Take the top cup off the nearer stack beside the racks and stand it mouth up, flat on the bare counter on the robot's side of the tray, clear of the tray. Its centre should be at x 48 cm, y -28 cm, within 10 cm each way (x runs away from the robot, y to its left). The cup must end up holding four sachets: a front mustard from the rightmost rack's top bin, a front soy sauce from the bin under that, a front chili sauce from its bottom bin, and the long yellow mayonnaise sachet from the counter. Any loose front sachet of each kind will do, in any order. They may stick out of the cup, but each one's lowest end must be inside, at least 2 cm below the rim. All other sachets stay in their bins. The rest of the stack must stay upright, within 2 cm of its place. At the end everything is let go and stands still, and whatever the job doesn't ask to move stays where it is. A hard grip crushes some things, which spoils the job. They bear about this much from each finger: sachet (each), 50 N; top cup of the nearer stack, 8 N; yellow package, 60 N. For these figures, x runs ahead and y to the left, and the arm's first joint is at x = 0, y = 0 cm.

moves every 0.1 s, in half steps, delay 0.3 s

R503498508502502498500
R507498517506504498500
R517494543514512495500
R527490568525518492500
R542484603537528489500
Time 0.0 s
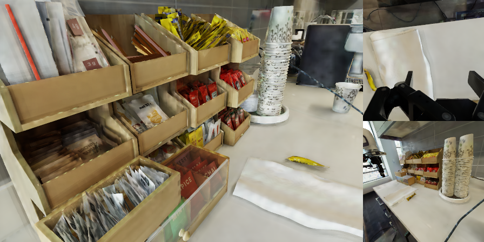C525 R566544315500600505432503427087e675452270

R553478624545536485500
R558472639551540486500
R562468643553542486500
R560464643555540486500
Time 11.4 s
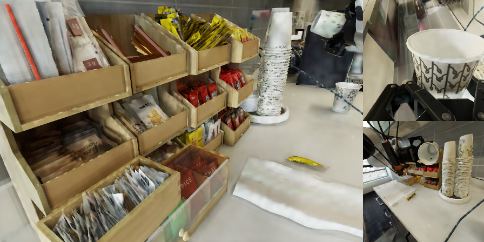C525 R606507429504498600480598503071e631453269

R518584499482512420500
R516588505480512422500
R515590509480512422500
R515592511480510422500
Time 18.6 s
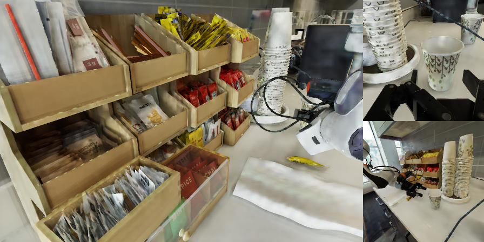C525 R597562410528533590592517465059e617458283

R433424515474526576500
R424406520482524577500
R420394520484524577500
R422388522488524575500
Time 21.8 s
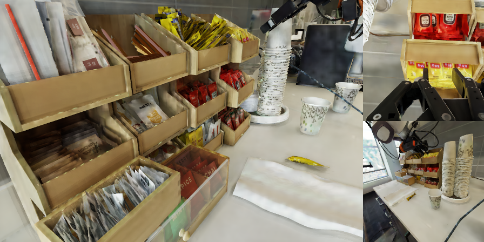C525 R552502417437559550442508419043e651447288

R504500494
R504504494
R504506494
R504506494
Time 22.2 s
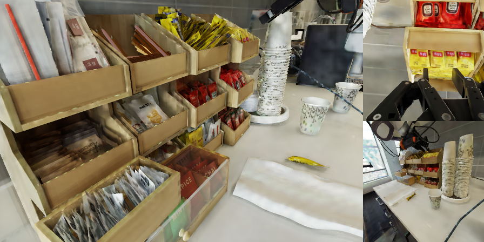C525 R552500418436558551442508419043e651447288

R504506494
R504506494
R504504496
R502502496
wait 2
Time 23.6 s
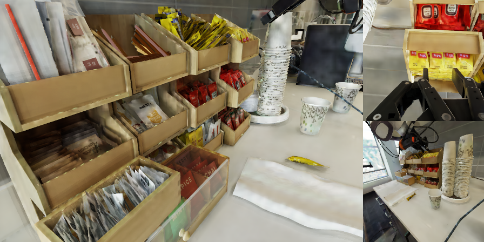C525 R552501417437559551442508419043e651447288

R451524540
R447520542504494502500
R451514538504494502500
R453512537504494504500
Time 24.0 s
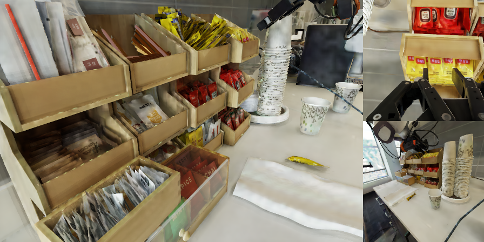C525 R549505418437560550442508419043e649448291

R457510533504496504500
R464508529506496504500
R464506527506496504500
R464506525504496502500
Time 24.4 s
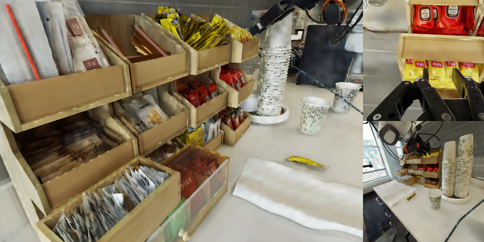C525 R546507421437560549443507418043e647448295

R464502525504496502500
R464502525504496502500
R468500526
R470500524
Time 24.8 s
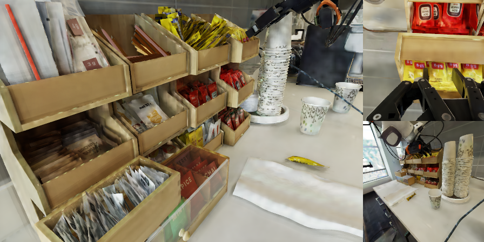C525 R544509422437560549443507418043e645448297

R474500522
R476500520
R479500518
R481500519
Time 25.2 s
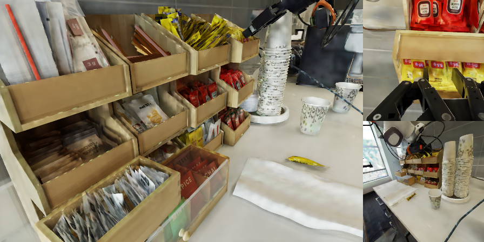C525 R543509423436560549444507418043e644449299

R481500519
R483500517
R487502511
R493500508
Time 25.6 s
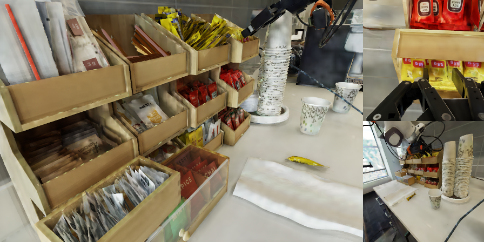C525 R542508424436559549444507418043e644449300

hold
hold
R504498498
R504498496
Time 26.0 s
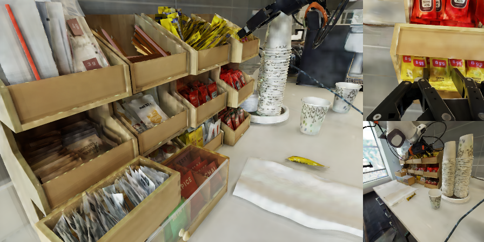C525 R539509426435559549445509417043e643449302

R502500496
R502500496
R502500496
R502500496
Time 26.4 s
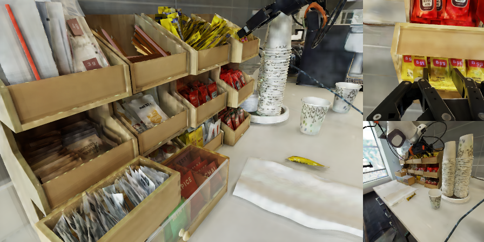C525 R540509426435558549445508417043e643449302

R502500496
R502500496
R502500496
R502500496
R502500496
R502500496
R502500496
R502500496
R502500496
R504500496500500500487
R502500496500500500487
R502500496500500500489
R502502498
hold
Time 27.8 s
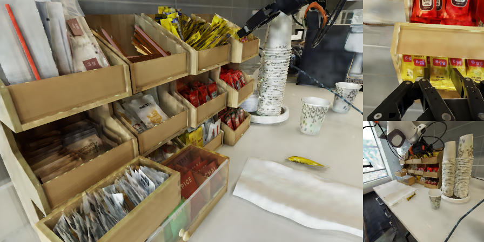C525 R540508426435558549444508417031e643449302

hold
hold
hold
hold
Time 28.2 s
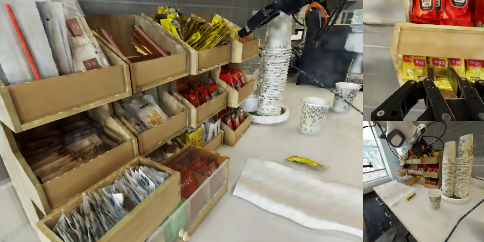C525 R540509425435558549445508417030e643449302

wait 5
R500482500
R500462500
R500438498
R498418498
R500418500
R502426502
R518450495
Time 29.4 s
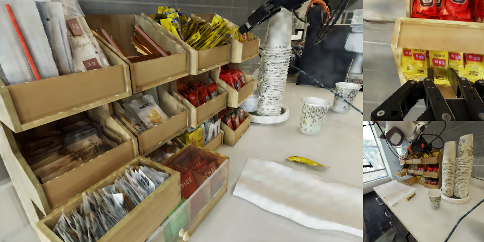C525 R540503424435557550445510417030e644449300

R535470487494504498500
R560490480494504496500
R580504474492504495500
R586512470492504495500
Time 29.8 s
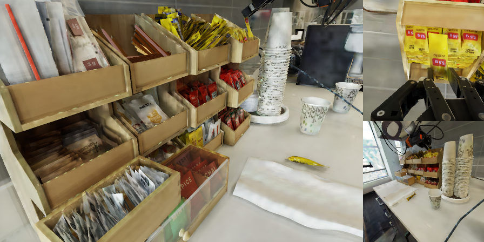C525 R542494423434557549446509417030e647448296

R588530480492506495500
R583546492494506498500
R580562504494508498500
R556550506496506498500
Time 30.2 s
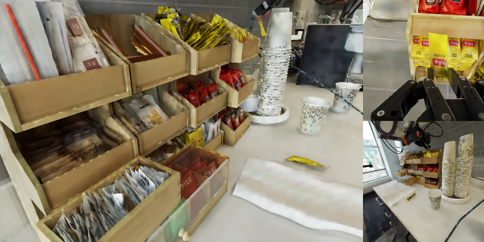C525 R552495421436559549444508418030e650448291

R555548512496508498500
R555548514498510498500
R565554519498512500500
R553540516500508500500e514500505
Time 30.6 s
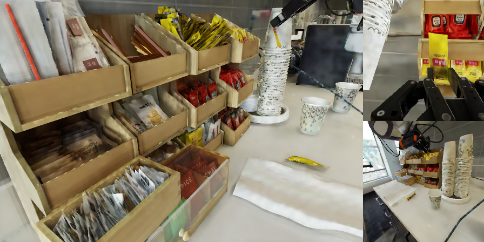C525 R563505421439562549441505420030e652447288

R557542516500508498500e514500507
R557544516498510500500
R561552517498510500500
R543540513500508500500
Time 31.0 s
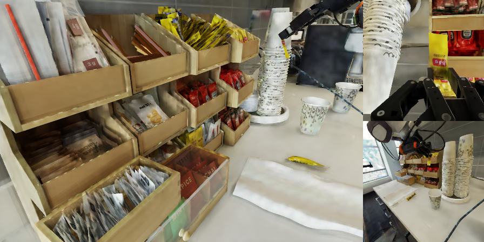C525 R571512423441563550438504422030e653447288

R545542515500508500500
R547546518500510500500
R557556522498510498500
R545544521498508498500
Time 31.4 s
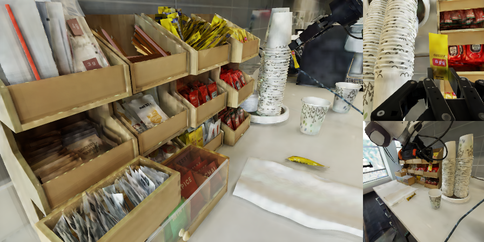C525 R580520424443564552434502425030e655447289

R546546525498510498500
R548550528498510498500
R552556528498510498500
R542548527500508496500
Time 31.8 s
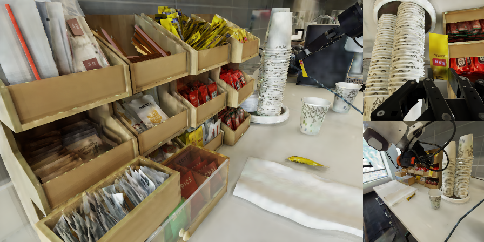C525 R587527425445565553431501427030e655447290

R538542527500508496500
R530536526500508496500
R526532524500506498500
R524528524500506498500
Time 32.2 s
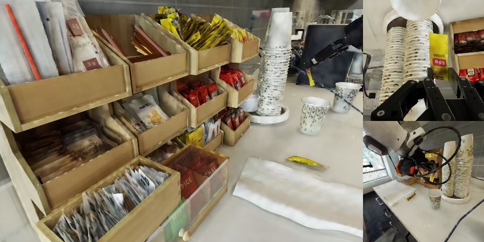C525 R595534427447566554428499430030e655447292

R520524524500506498500
R516520521
R514516521
R512516521
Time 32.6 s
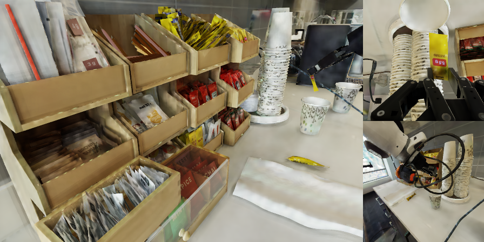C525 R599539428448566554426499432030e655448294

R512516521500504496500
R513516519
R509512519
R505506518
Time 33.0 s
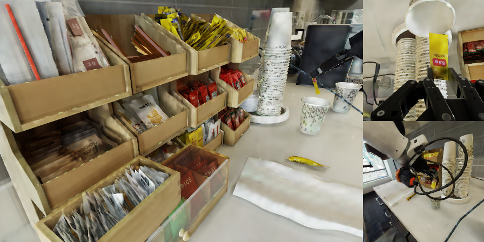C525 R602541429449566555426498433030e655448296

R503504518
R501502518
R501500516
R501500518
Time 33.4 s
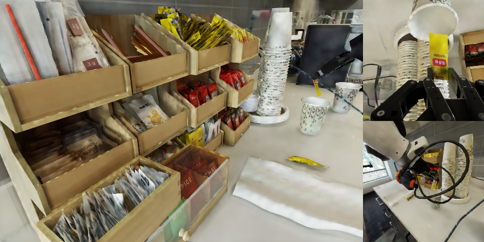C525 R602542429450567555425498433030e654448296

R501500516
R499500516
R497498514
R497498510
R500498506
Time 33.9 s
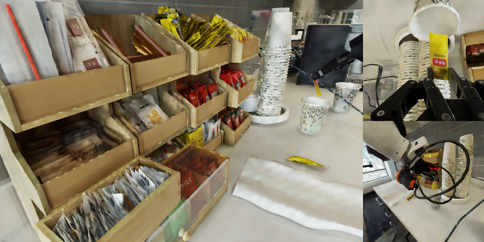C525 R603543430451567555425499434030e654448297

hold
hold
hold
hold
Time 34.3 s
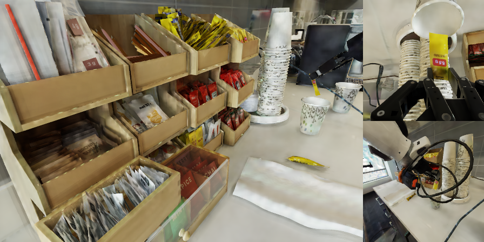C525 R603543431451567556425500434030e653448298

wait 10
R502528494
R505556490
R505558492
R506570494
R506568498
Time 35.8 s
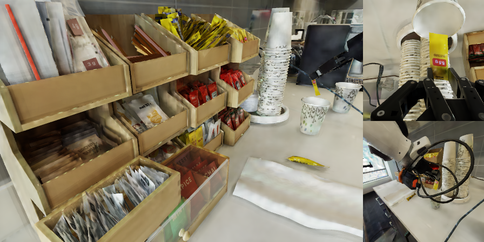C525 R603544431450567556425500434030e653448299

R504564500
R502552502
R500544504
R498536506
